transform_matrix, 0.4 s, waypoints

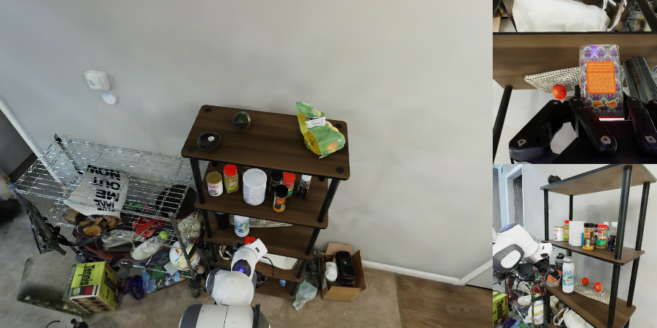R 543 43 199, 63 5 -78, -5 100 3, 45. Camera -20 -75 1469, 63 15 -76, 23 -97 0
matrix: -0.777 -0.053 0.627 0.543 -0.026 0.998 0.053 0.043 -0.629 0.025 -0.777 0.199; gripper: 0.045

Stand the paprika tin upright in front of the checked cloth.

matrix: -0.609 -0.457 0.648 0.620 -0.307 0.890 0.338 0.038 -0.731 0.007 -0.682 0.090; gripper: 0.032
